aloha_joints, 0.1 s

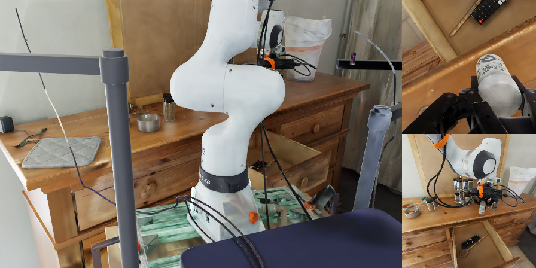R joints -28 32 -8 -98 10 136 -32, 583 -396 76, 13 -2 -99, 15 99 0, 40. Camera -741 288 506, 88 -27 -38, -29 -96 0
[-0.485, 0.564, -0.142, -1.708, 0.169, 2.382, -0.553, 0.45]

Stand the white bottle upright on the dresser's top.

[-0.445, 0.680, -0.143, -1.537, 0.154, 2.305, -0.479, 0.00]
